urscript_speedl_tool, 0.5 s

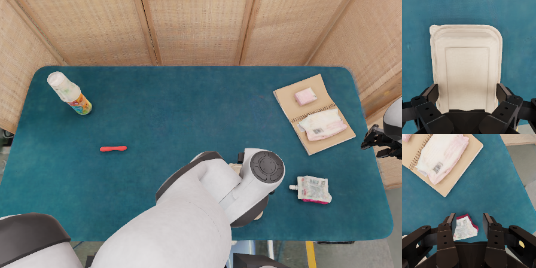R 500 643 201, -5 100 3, 86 6 -50, 40. L 155 788 107, 6 100 -1, 99 -6 -12, 85. Camera 864, 1 93 36, 100 -1 0

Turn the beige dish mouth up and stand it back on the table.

speedl(in_tool([-0.018, -0.205, 0.023, 0.82, -0.18, -0.20]), a=5) # right
rq_move(135) # right
speedl(in_tool([0.169, -0.095, -0.093, -0.61, 0.01, -0.01]), a=5) # left
rq_move(1) # left
